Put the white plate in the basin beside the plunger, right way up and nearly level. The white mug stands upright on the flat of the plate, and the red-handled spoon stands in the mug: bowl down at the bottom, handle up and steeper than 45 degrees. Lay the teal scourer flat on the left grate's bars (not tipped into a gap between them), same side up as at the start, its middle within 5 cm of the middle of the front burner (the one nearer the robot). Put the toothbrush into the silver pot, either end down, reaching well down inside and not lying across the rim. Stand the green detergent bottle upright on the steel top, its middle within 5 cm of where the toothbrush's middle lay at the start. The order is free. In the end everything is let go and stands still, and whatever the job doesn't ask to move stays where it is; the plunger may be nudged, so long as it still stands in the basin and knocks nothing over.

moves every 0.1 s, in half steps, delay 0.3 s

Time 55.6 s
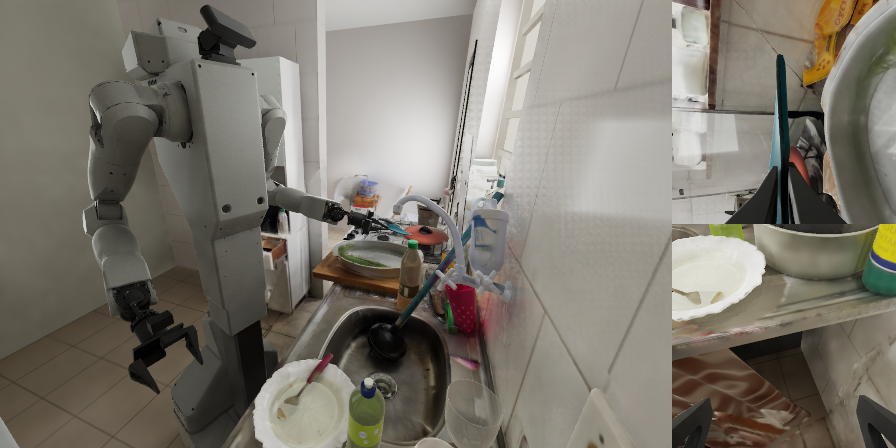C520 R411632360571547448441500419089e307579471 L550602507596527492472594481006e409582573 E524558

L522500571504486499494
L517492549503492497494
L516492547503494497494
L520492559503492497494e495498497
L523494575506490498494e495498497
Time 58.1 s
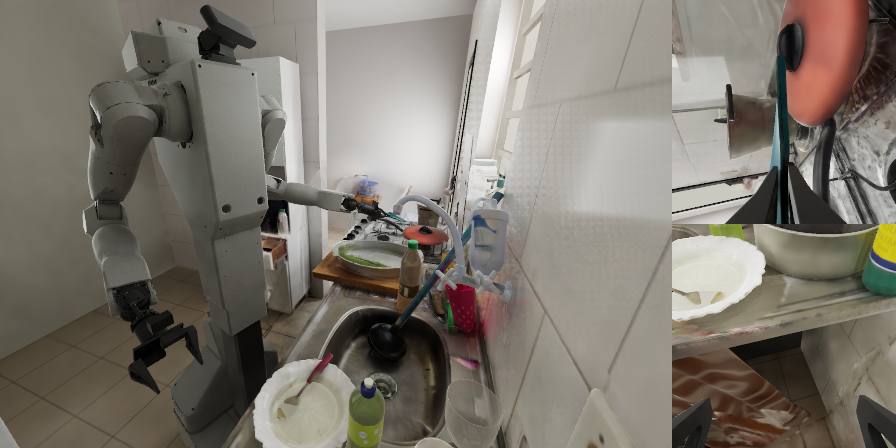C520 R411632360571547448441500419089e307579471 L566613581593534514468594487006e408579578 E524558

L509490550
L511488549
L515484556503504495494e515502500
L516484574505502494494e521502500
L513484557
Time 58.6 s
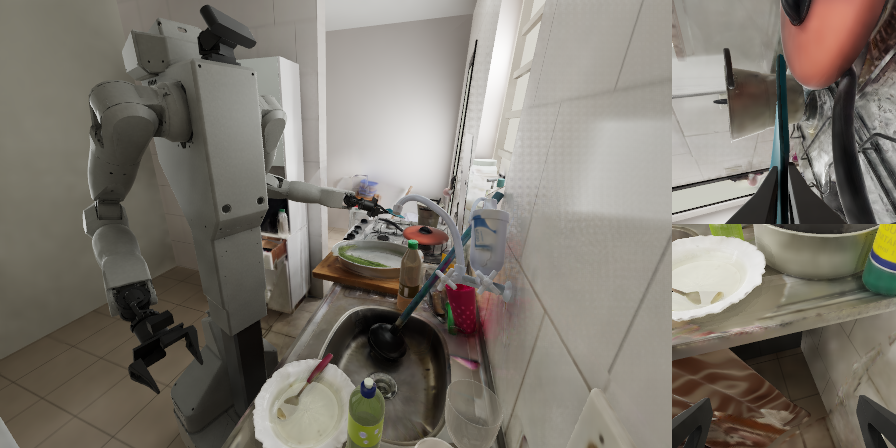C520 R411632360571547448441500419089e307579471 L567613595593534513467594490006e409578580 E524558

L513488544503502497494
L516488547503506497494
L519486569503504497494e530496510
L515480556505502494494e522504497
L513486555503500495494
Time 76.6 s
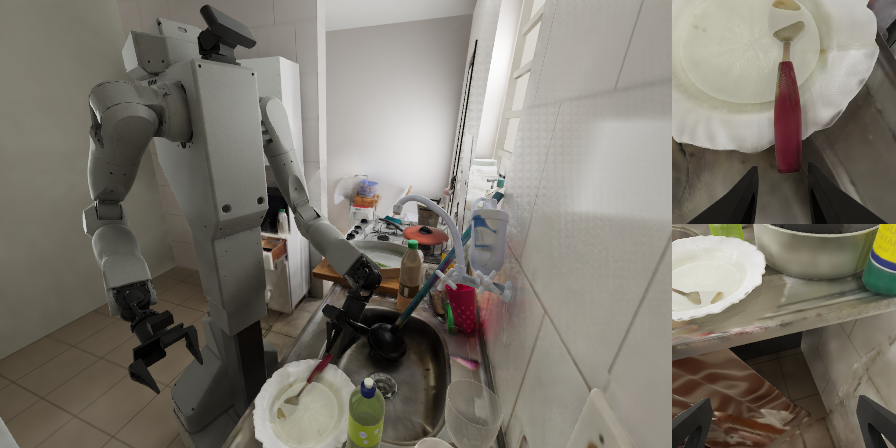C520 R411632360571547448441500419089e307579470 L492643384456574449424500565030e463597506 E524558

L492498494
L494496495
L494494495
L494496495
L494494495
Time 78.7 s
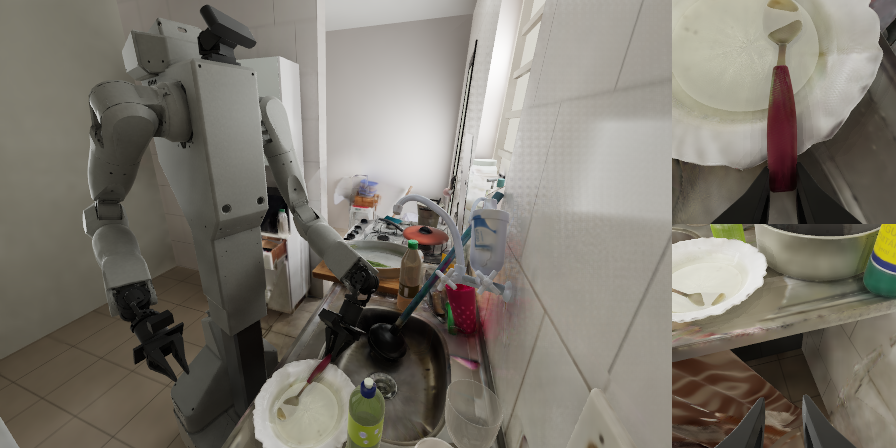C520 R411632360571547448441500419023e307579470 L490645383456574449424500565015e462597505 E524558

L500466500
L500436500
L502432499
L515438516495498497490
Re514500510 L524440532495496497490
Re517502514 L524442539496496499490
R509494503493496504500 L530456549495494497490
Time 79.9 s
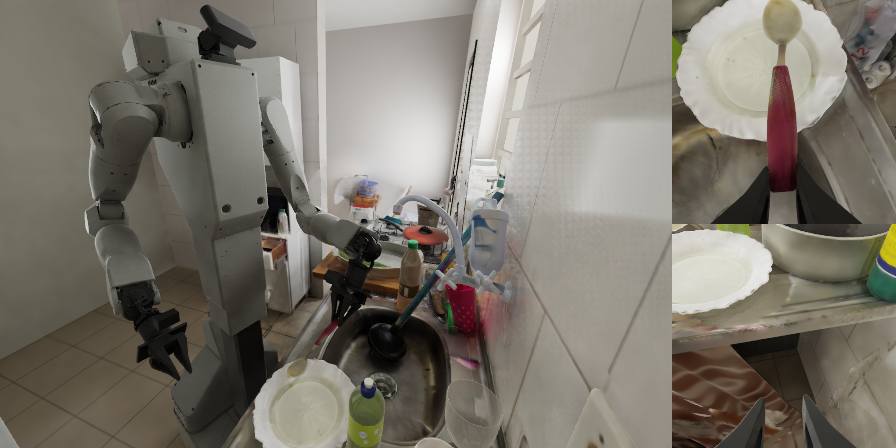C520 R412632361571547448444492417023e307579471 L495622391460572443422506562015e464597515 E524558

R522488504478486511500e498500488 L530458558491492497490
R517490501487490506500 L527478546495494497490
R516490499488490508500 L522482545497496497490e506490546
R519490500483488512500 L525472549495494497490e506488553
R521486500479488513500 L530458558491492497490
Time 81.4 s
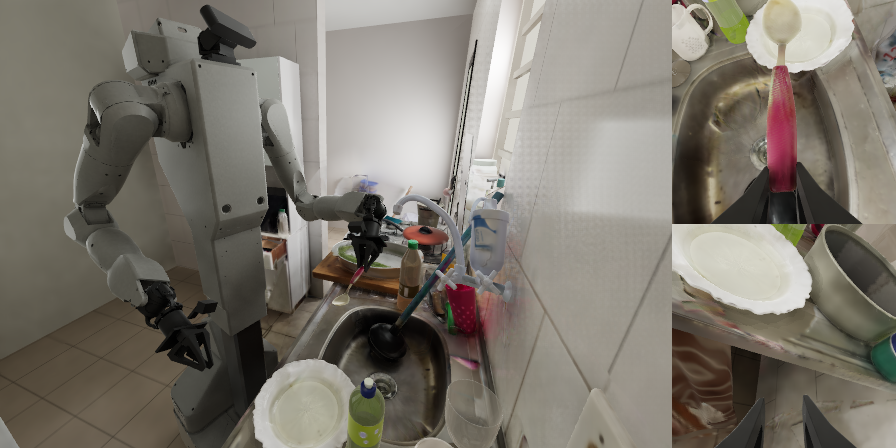C520 R423631365573545449474449418023e302580460 L514602423476565428414521547015e462594545 E524558

R516498499483490512500 L516476554501490491490
R524498503479488513500 L522468566501486489490e485476561
R517496501488492508500 L517482547502490493490
R514496498486492509500 L510484547504492493490
R518500503483490512500 L516478558505488488490
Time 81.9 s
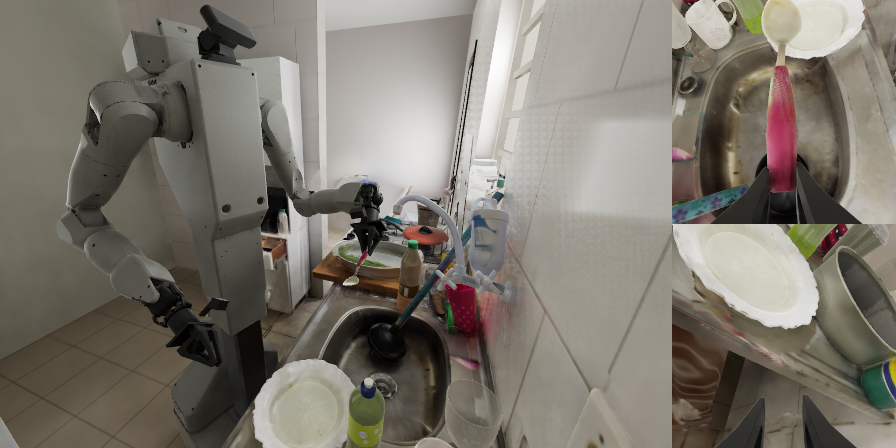C520 R428631367574544450487436424023e301580455 L519596435487565425412528539015e458592554 E524558

R522502504479488513500 L517470568504484486490
R516498499487492506500 L513486550505490490490
R516498497486492509500 L508488546505490490490
R520502502481488512500 L511482557509484487490
R525502505479488513500 L514474567508482485490
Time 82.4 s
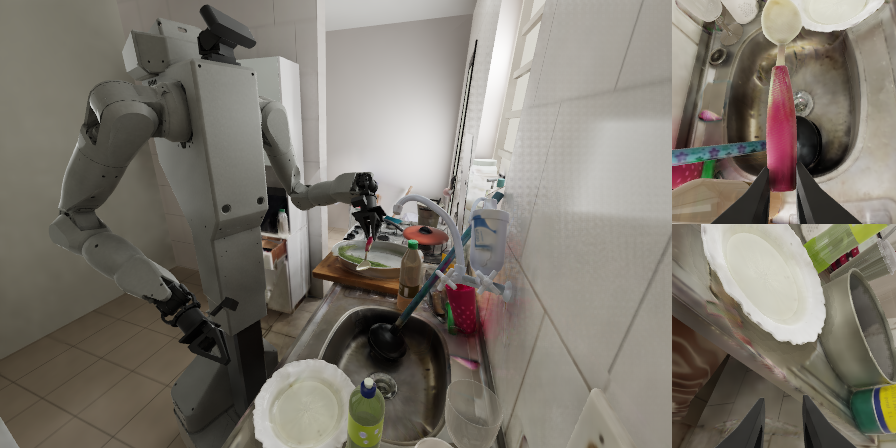C520 R432632369575543450499426433023e300581449 L524590449501567426411535530015e454588565 E524558

R526504503477488513500 L514482571512482484490
R526506503475486514500e505504456 L509482570512480484490
R523504501479488513500 L509482562510484484490
R523502499479488513500 L508482560510484484490
R525504501479488513500 L509484562510482484490
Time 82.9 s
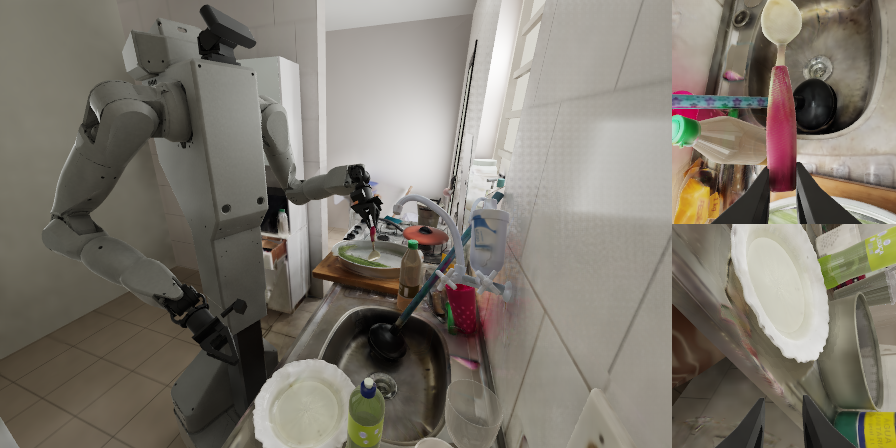C520 R437635372576543451513416447023e301582443 L528586463519571432412543520015e447584574 E524558

R526504503481488512500 L510480560508482485490
R514500498488494508500 L500492535505490494490e479478525
R511498495489496505500 L502494527505492494490e486480521
R510500499489496505500 L505488530506492492490
R513502500489494505500 L507484531506492492490
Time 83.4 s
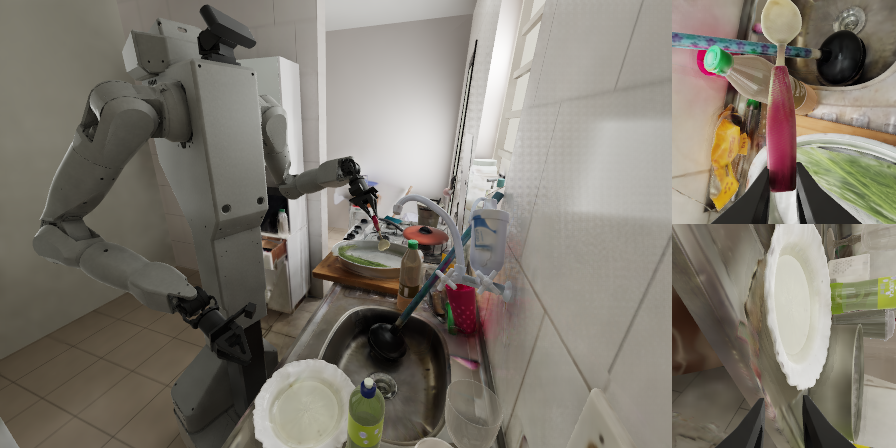C520 R442637374577543452526411463023e302583435 L531582478538572442416553512015e438580582 E524558

R512498498491496505500 L504490526505494494490
R509498495493498504500 L505492522503494495490
R509496495495498504500 L504492520503496495490
R508498498495498504500 L503492518503496495490
R507498496493498504500 L503492516503496495490
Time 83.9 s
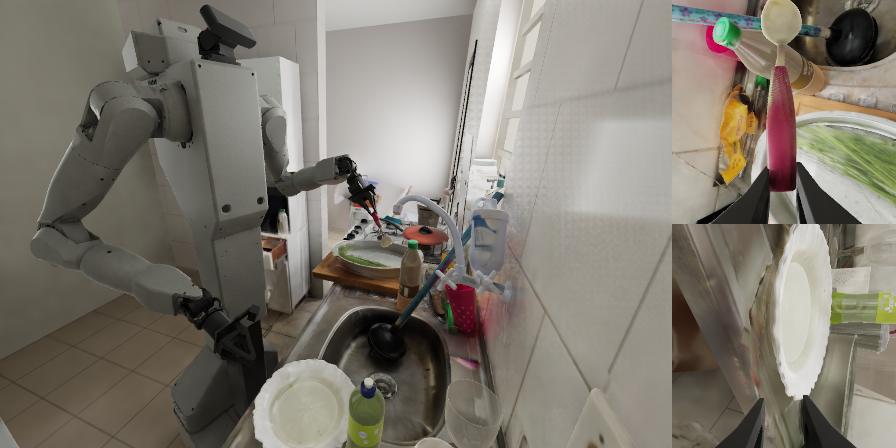C520 R444638375577542452531409471023e303584432 L532581484545572447418557509015e435577585 E524558

R507498496493498504500 L505490515501494496490
R505496496 L504492511
R503494495 L502494508
R503494495 L501494504
R503494495 L501494504
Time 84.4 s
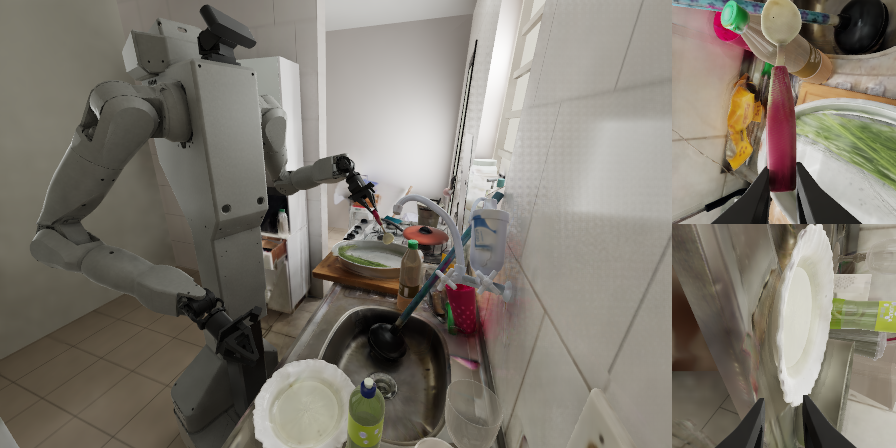C520 R446639376577542452534409476023e304584431 L532580487549571450420559507015e433576586 E524558

R503494495 L503494503
R503494497 L503496503
R501494498 L501496502
R499496498
hold
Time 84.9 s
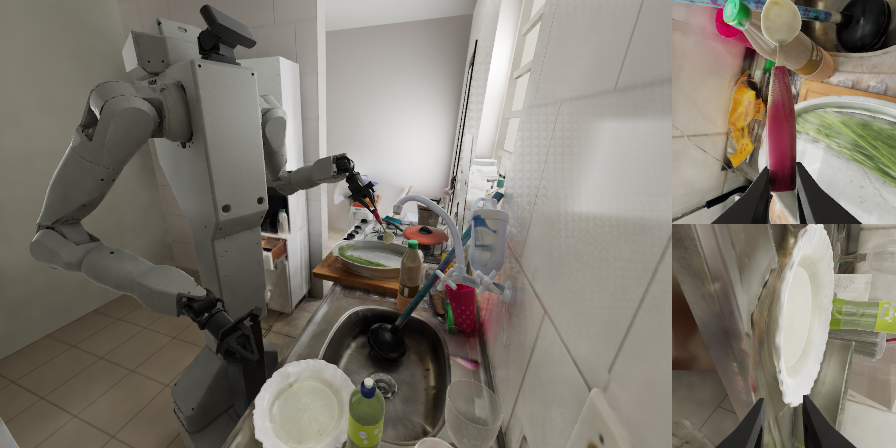C520 R446639375577542452535409476023e305585430 L532579488549571450420560506015e432576587 E524558

L500496500
L500496500
L500496500
L500496500
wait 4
R519510488
R537522476
R532514475
R533504479
R530508482
R531510484
R520508490
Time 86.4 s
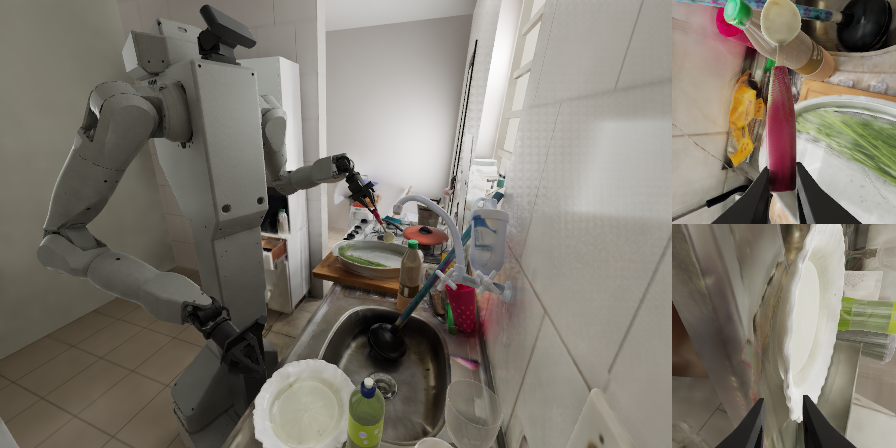C520 R451643371576542451535409477023e310588429 L532579488549571450420560506015e432576587 E524558

R519498488
R516502491
R517504493
R515504493
R515502493
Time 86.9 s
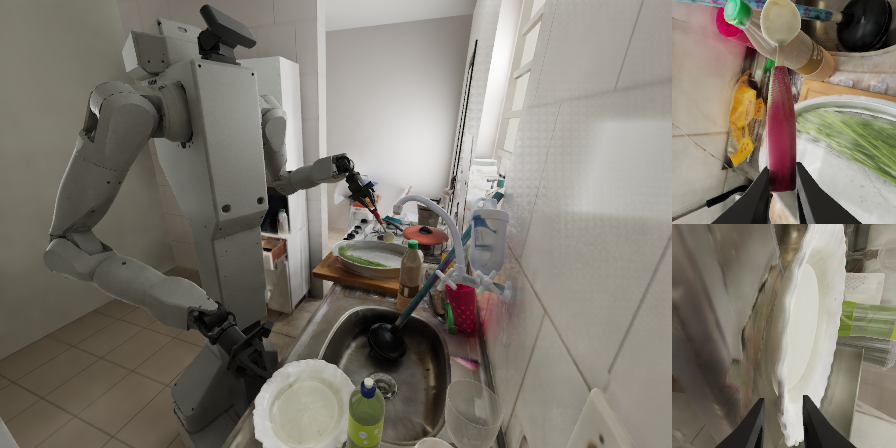C520 R455645368576542451535409477023e315590427 L532579488549571450420560506015e432576587 E524558

R515502493
R514502491
R511500495
R506498498
R502496501
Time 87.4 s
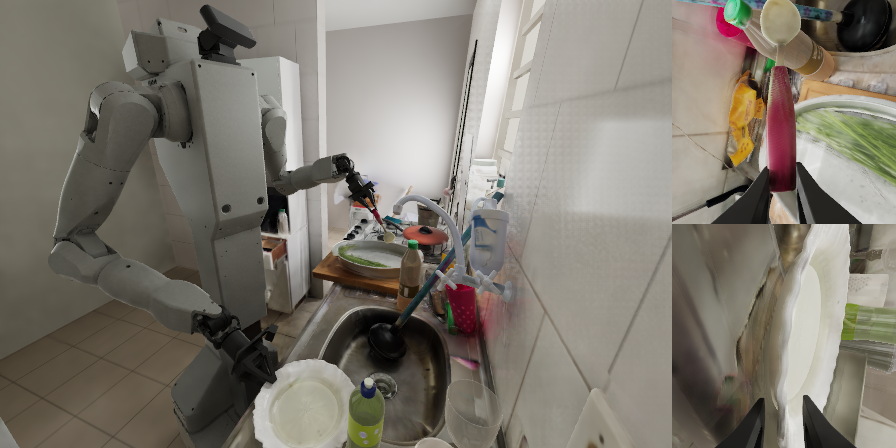C520 R458647366576542451535409477023e318592427 L532579488549571450420560506015e432576587 E524558

R502496501
R502498501
R502498501
R502496501
R502496501
R500496500
R500496500
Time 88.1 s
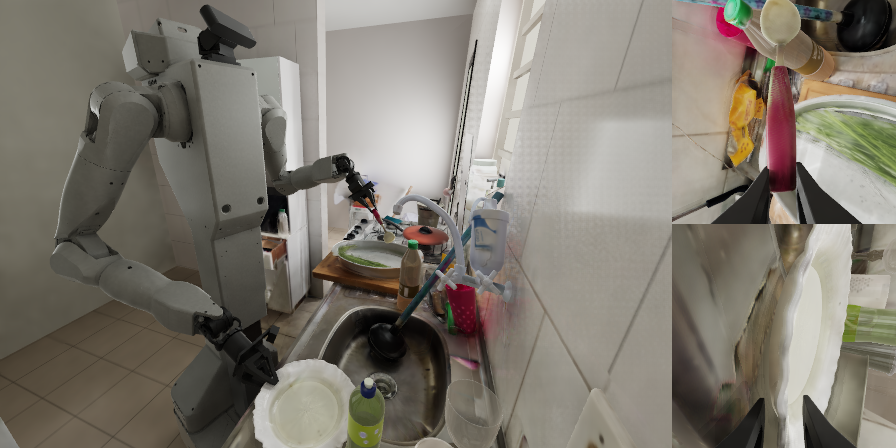C520 R459647366576542451535409477023e319592426 L532579488549571450420560506015e432576587 E524558

R500496500
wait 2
R500496500501498502476
R500496500501498502476
R499496498500500500489
R499498498500500500494
R500496500500500500494
R500494500500500500494
R502464514498500501494
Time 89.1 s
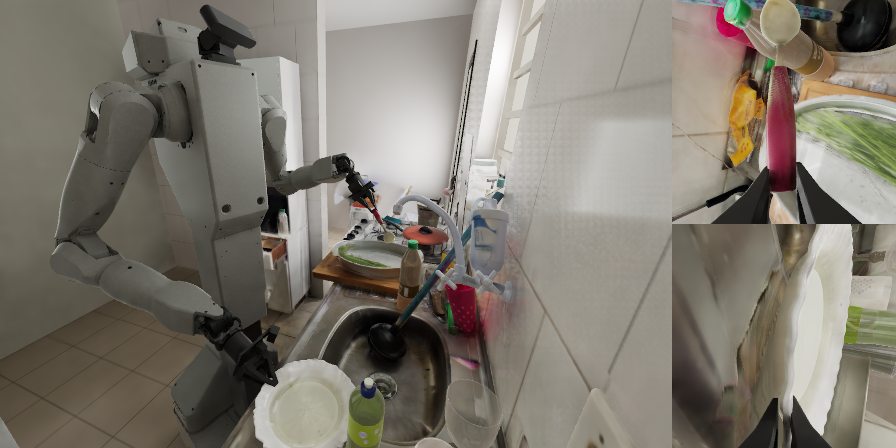C520 R459648366576543452536410476007e319592426 L532579488549571450420560506015e432576587 E524558

R502432529494500502494
R517410541494494502494
R533398540495488497494
R550422535500482500494
R573428519499478496494
R571436501496482495494
R574446502499486498494
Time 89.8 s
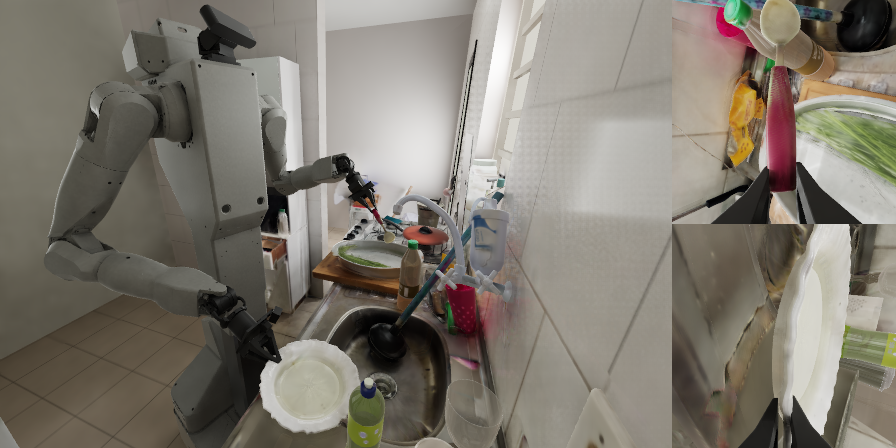C520 R461638376575550457544413476007e317591425 L532579488549571450420560506015e432576587 E524558

R579460511502488501494
R574466511504490501494
R581466513504498501494
R584474514506504506494
R580478507506508506494e586518494
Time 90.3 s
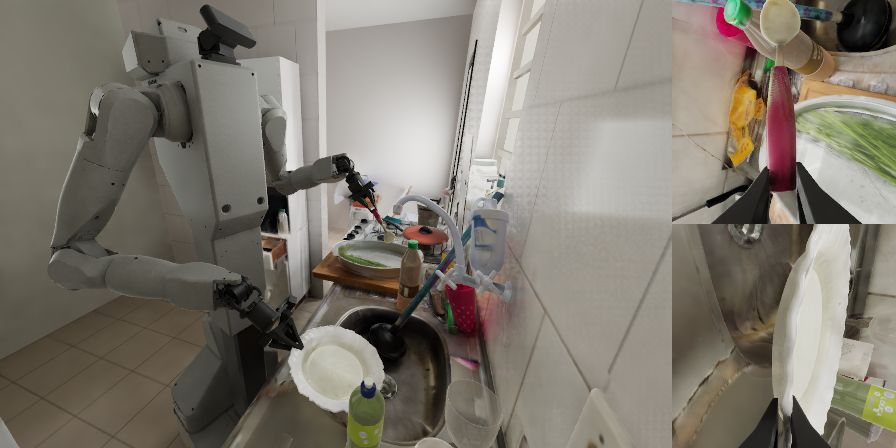C520 R475633380577556469552417480007e327594417 L532579488549571450420560506015e432576587 E524558

R584474508506512505494
R585476505504518507494
R575482504502516508494
R580482509504516505494
R581492511505518509494
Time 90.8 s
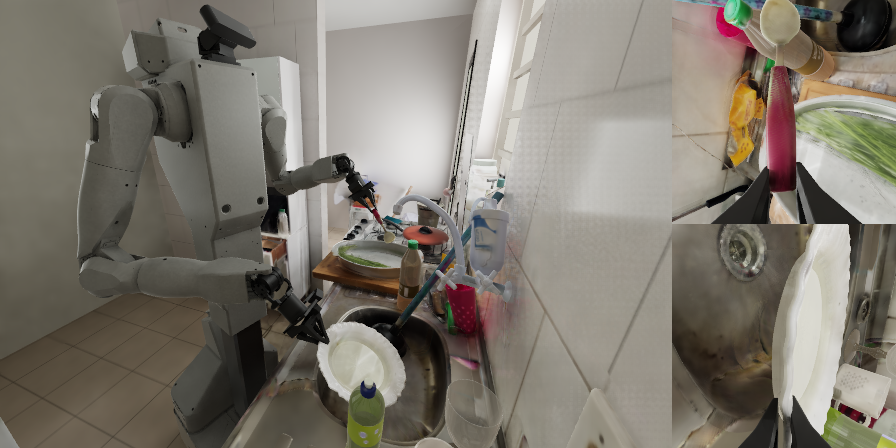C520 R490635385568567471561426471007e346599417 L532579488549571450420560506015e432576587 E524558

R567496509505516509494
R564502505501510502494
R558518499501510502494
R538520495501510502494
R527520498
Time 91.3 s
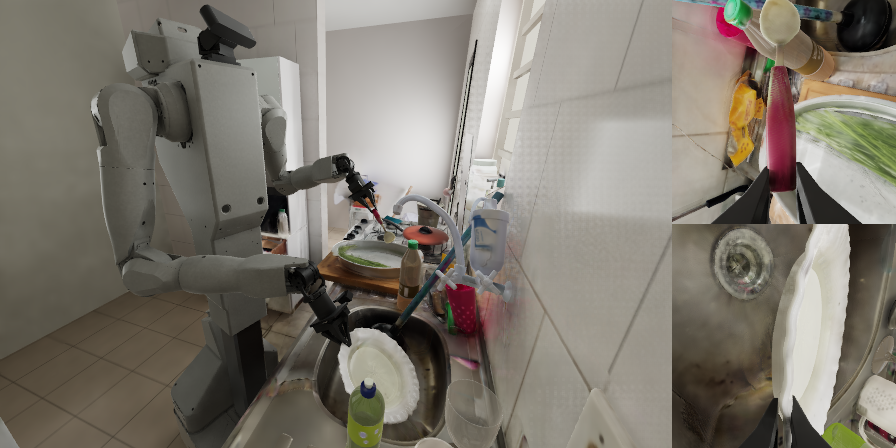C520 R505640389554577467565436458007e367601421 L532579488549571450420560506015e432576587 E524558

R524514495496500495494
R518522490
R514508491
R516498491496502493494
R519494492496502493494
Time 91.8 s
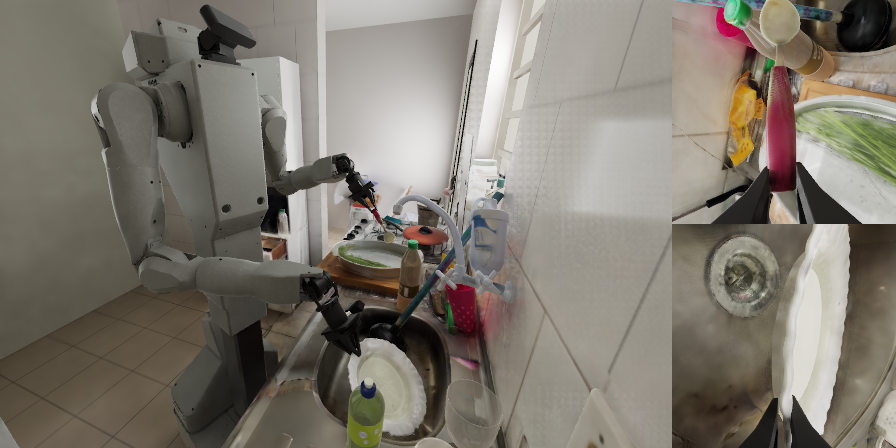C520 R510650389550579465565439455007e375601424 L532579488549571450420560506015e432576587 E524558

R517498495498500494494
R514498498
R515492493496500495494
R514492491496502495494
R513496494
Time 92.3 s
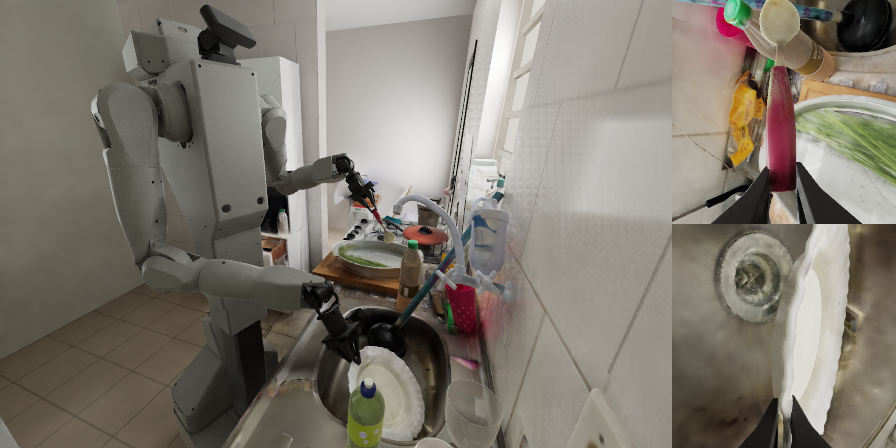C520 R510656389549580465565440454007e377601425 L532579488549571450420560506015e432576587 E524558

R511500495
R509496495e503496491
R506492494e501496489
R506490492
R501492496
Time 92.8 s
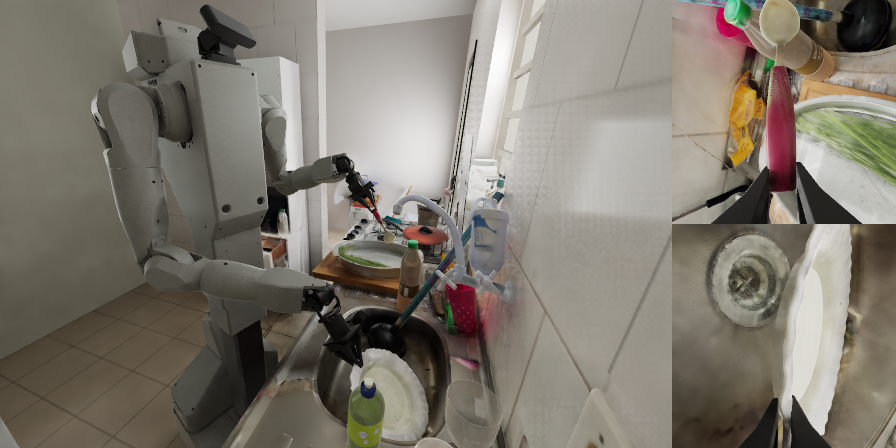C520 R511658388551578464564438455007e378601426 L532579488549571450420560506015e432576587 E524558

R501492498
R501494498
R501494498
R501494498
R501494498
R502494499
R502494499
R502494499
R502494499
R502494499
R498510501508498512528
R495526504518500524528
R495532504522500531522
R499530502521500529500
R497530509523500528500
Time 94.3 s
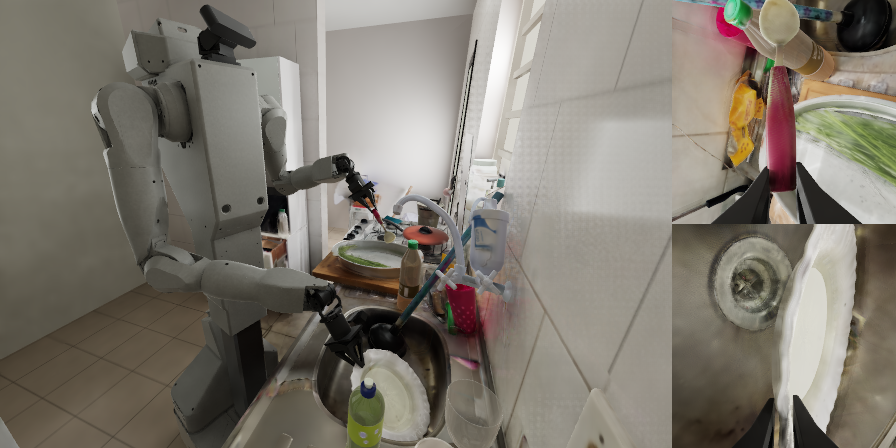C520 R511659389547582467567442453021e380600424 L532579488549571450420560506015e432576587 E524558

R493530511524500530500
R488476514514500519500e514488471
R484420515504500505500e478496469
R477398501505508490500
R459416488515516487500
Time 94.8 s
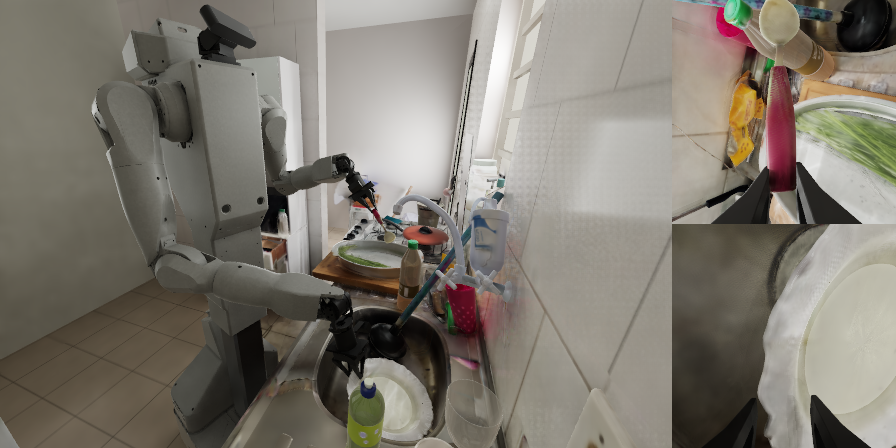C520 R508667390524596483578471445033e389597419 L532579488549571450420560506015e432576587 E524558

R451448475523522485500
R447476483526520484500
R454492485526522484500
R457492484524522484500
R464484480526522482500
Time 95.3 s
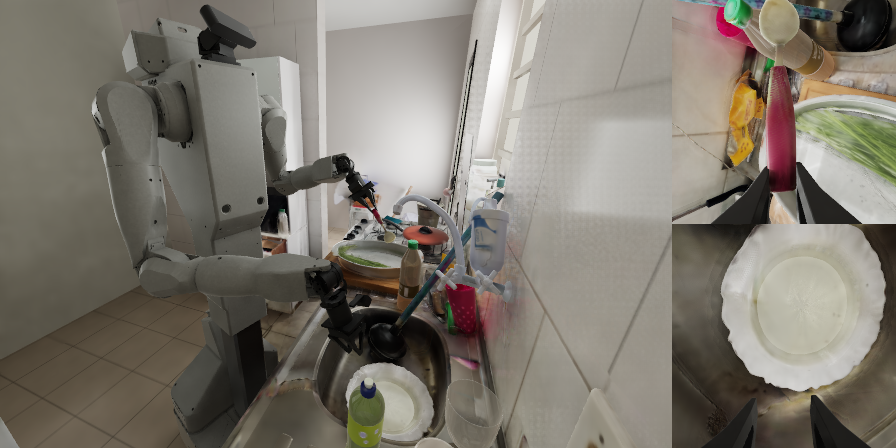C520 R506642385536593488567466434033e382598415 L532579488550571450420560506015e432576587 E524558

R468478476525522480500
R469478474525522480500
R470478471525522480500
R472472465523522480500
R474466458523522480500
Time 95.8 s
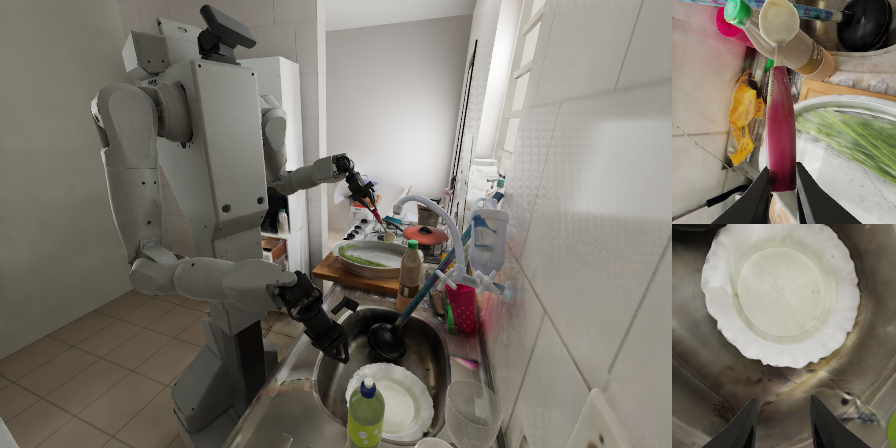C520 R498637375550586497545470416033e373601422 L532579488550571450420560506015e432576587 E524558

R478460450523522478500
R479458444521524479500e497498505
R479454439521524479500e501496498
R477452432521524481500
R477450419521526479500
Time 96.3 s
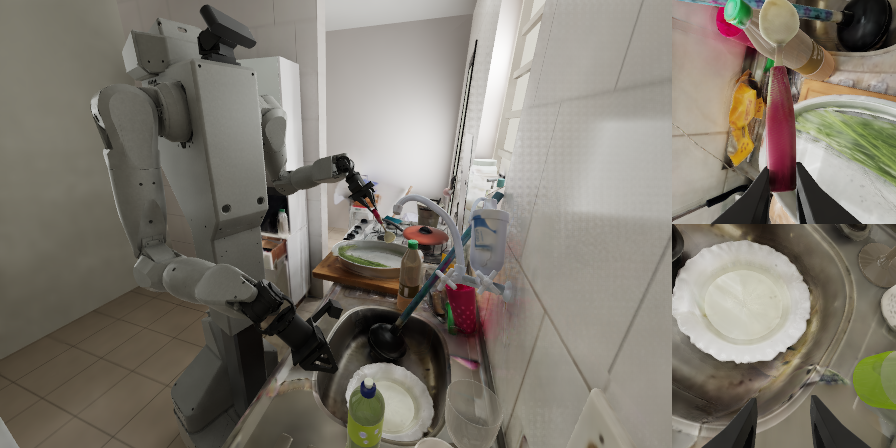C520 R493626360567575498520479404033e372601427 L532579488550571450420560506015e432576587 E524558

R485446425520524477500
R492438425520524477500e528492483
R492438425520524477500e528490477
R492466454511514488500
R495490485503504497500
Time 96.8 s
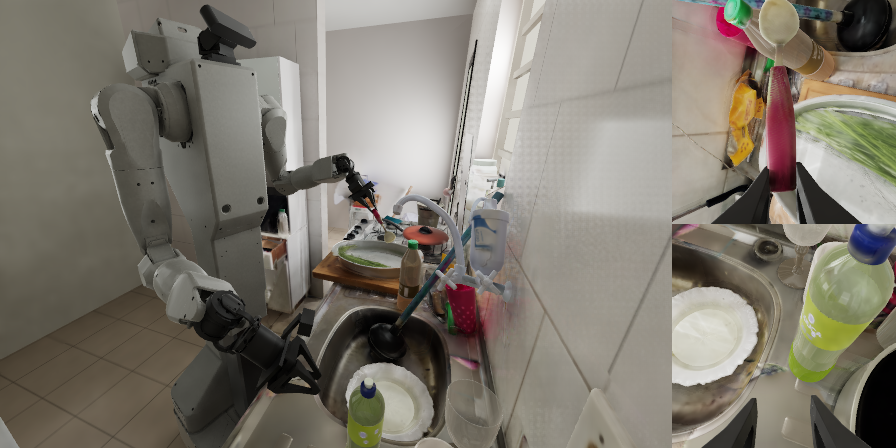C520 R486614339578562491494493400033e376601426 L532579488550571450420560506015e432576587 E524558

R504506513
R503510518506496500500
R500510513
R500508513
R499506509
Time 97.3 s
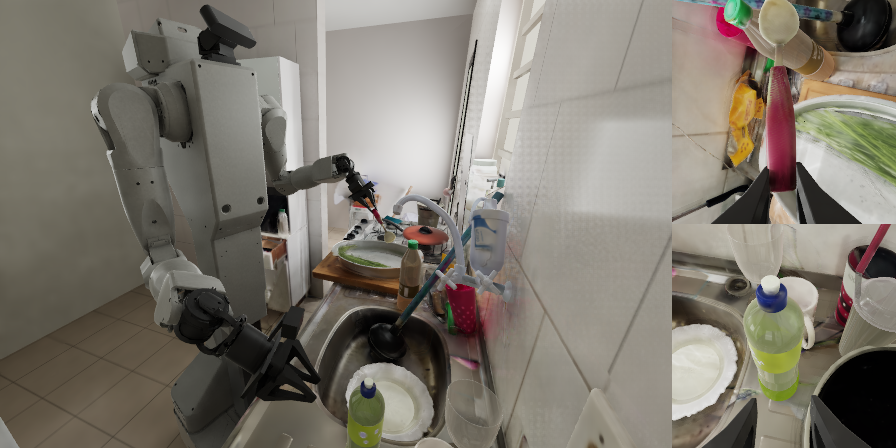C520 R486604329582555486484498401033e380600423 L532579488549571450420560506015e432576587 E524558

R497506505
hold
hold
R500496500
R500496500
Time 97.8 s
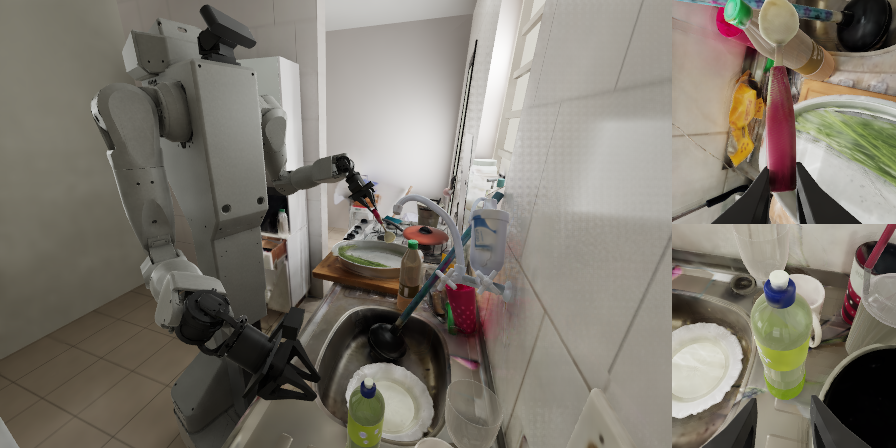C520 R486606331582555488486500401033e380600423 L532579488549571450420560506015e432576587 E524558

R500496500
R500496500
R500496500
R500496500
R500496500
R500496500
R516504497500500500540
R530512495500500500540
R539518492500500500540
R550510493498498499523
R557508489498500499512e523488472
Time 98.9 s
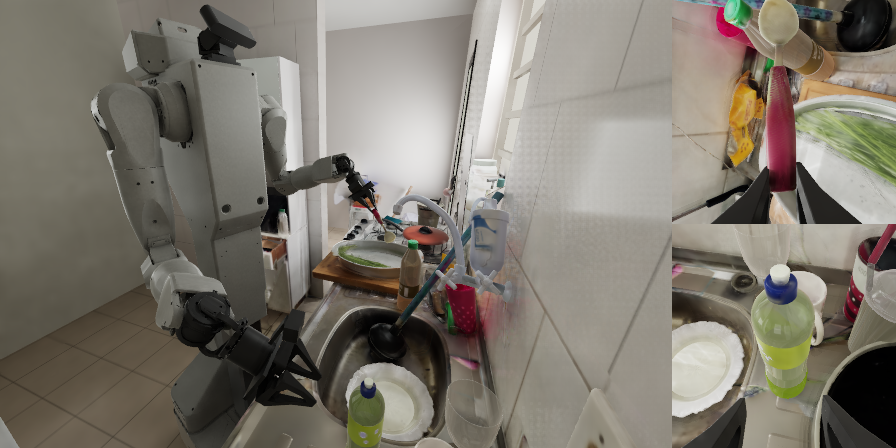C520 R487608331582556488485501401056e380600423 L532579488549571450420560506015e432576587 E524558

R555510487e520488469
R543512489
R528508483
R528504487
R525502492e506492479
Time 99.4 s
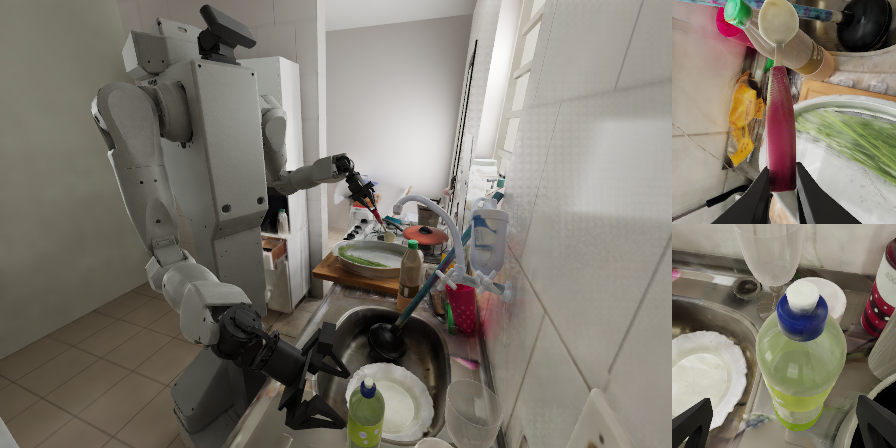C520 R499614332582556490487502401089e386598420 L532579488549571450420560506015e432576587 E524558

R523500493e500492479
R517500493
R510500486
R511498488
R515498493
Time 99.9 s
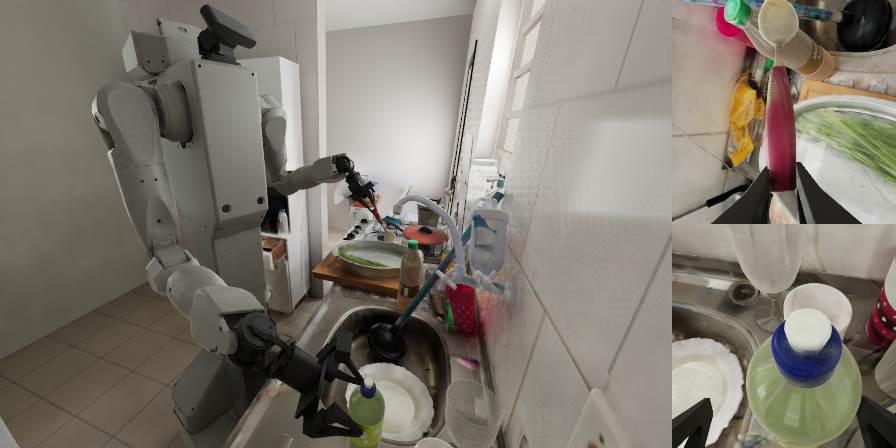C520 R505617331582556490487502401089e388597417 L532579488549571450420560506015e432576587 E524558

R513496494e499494482
R508494493e495494483
R503494495
R496494489
R497494490
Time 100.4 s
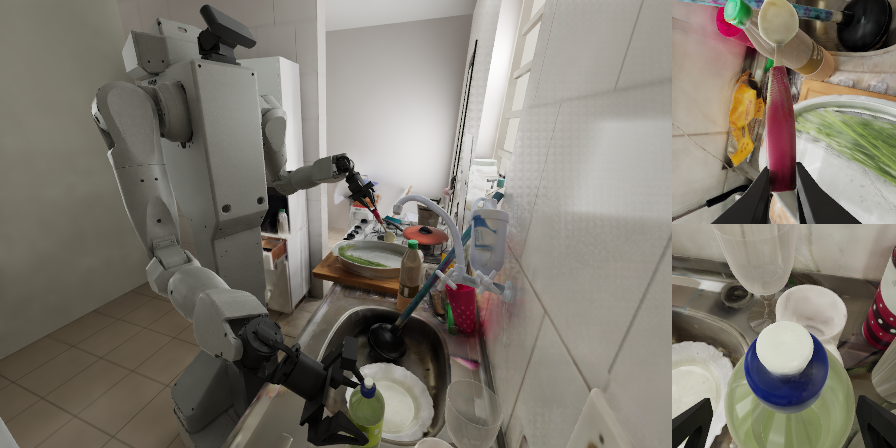C520 R508618330582556489486501401089e389597415 L532579488549571450420560506015e432576587 E524558

R500494494
R500494494
R501494496
R499496498
hold
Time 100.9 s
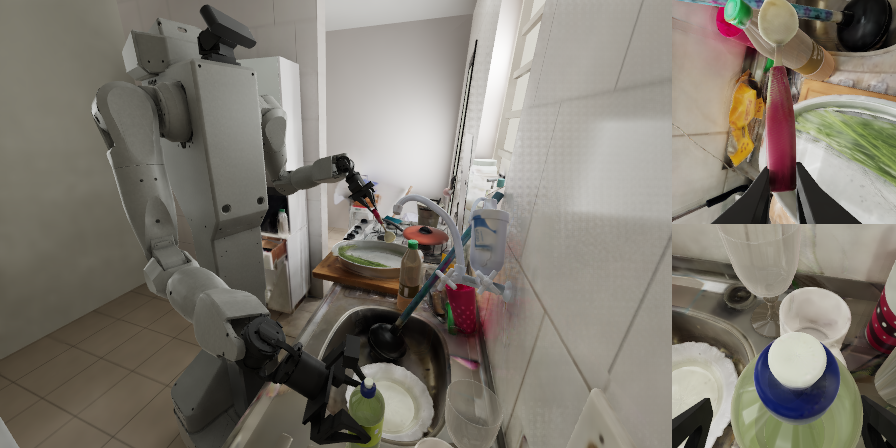C520 R508618330582556489486501401089e389596414 L532579488549571450420560506015e432576587 E524558

hold
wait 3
R500498500500500500460
R500496500500500500460
R500496500500500500465
R501496502500498500482
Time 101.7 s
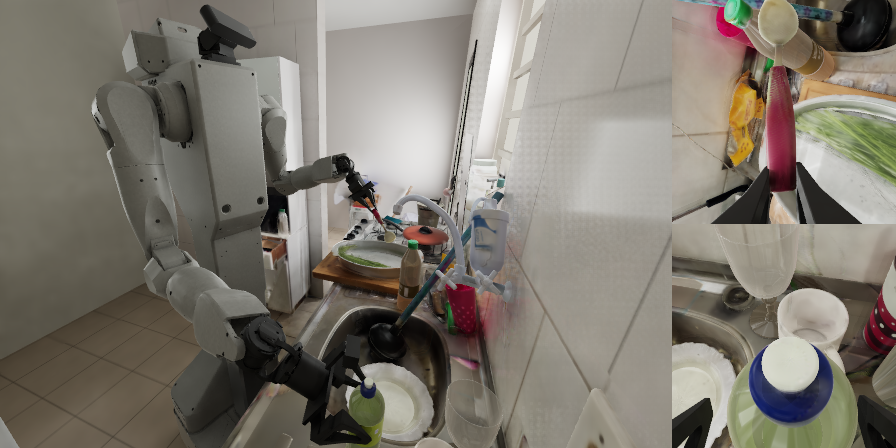C520 R508617329582556489486501401082e389596414 L532579488549571450420560506015e432576587 E524558

R501498502500500500482
R500496500500500500482
R500466527
R497436551500496500490
R501436571499488498490
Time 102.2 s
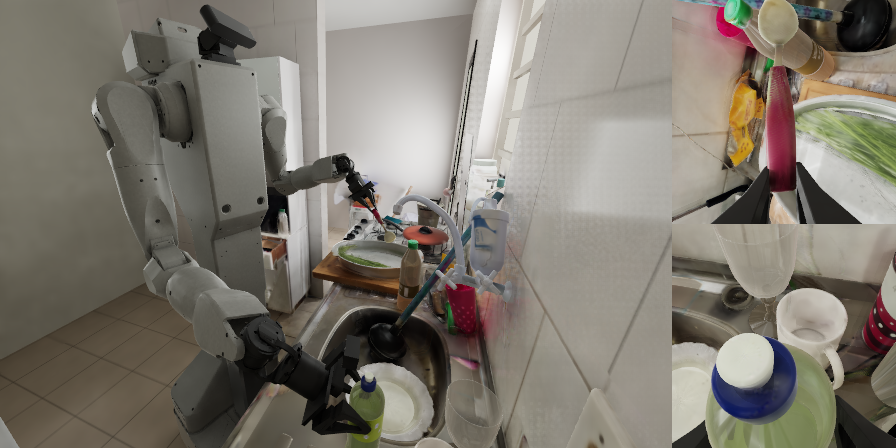C520 R508617329582556489486501401058e389597414 L532579488550571450420560506015e432576587 E524558

R506458580499482496490
R498478576499482498490
R494490575500480500490e461506502
R495492573500478500490e463502495
R494494569500476500490
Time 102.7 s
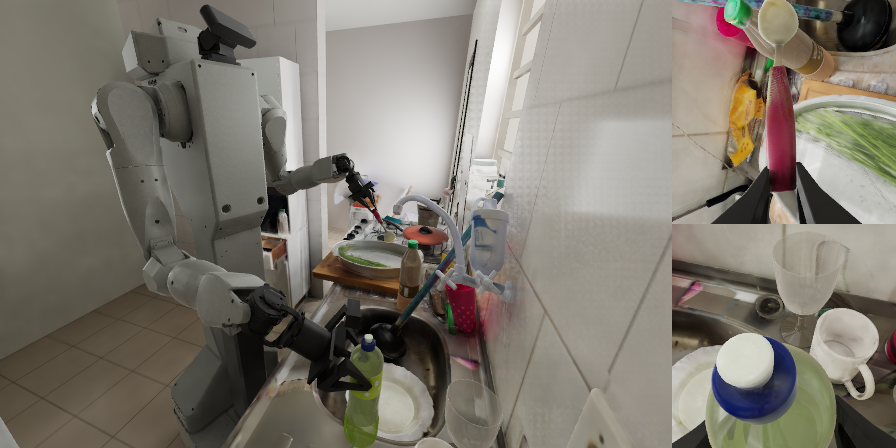C520 R509608342583556495494501400058e385598417 L532579488550571450420560506015e432576587 E524558

R498490547499484498490
R501486550499484498490
R503486566499480498490
R502488581499474498490
R501488550499482498490
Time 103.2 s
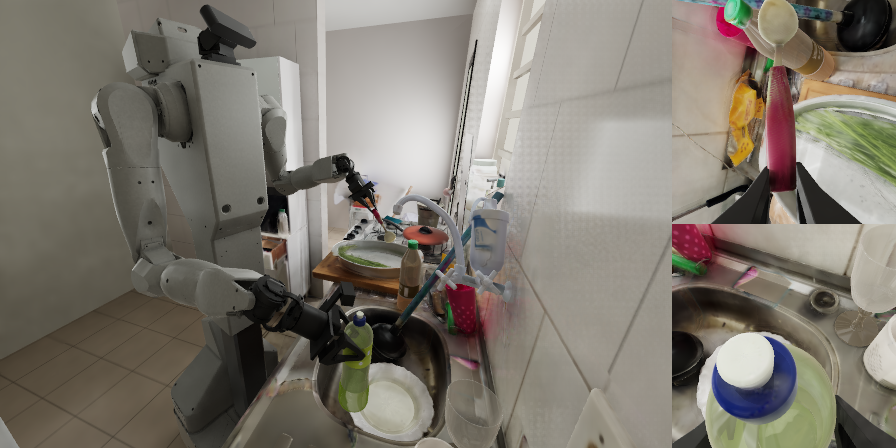C520 R507609358581557510511502401058e378599417 L532579488550571450420560506015e432576587 E524558

R496492549499484498490
R498492561499482498490e490500509
R500488575499478498490
R501492558499484498490
R503490558499484498490
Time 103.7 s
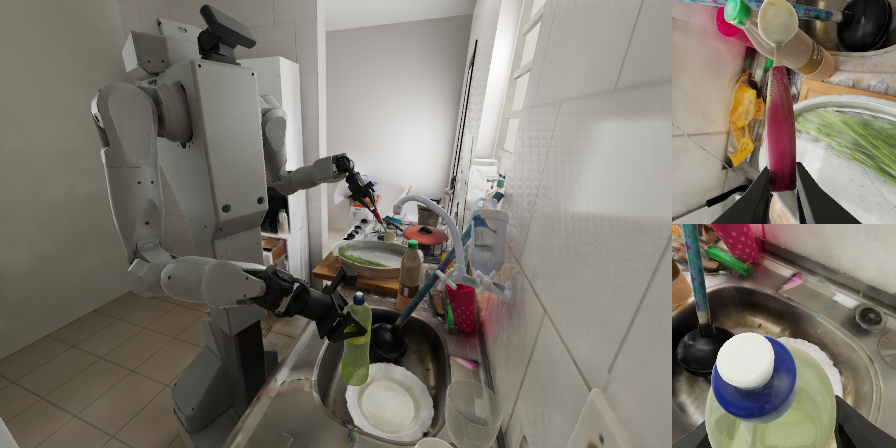C520 R508607373579557523527501404058e375600417 L532579488550571450420560506015e432576587 E524558

R500488563499480498490
R499488573499476498490
R500488554501484498490
R501488550501486498490
R500488563499482498490
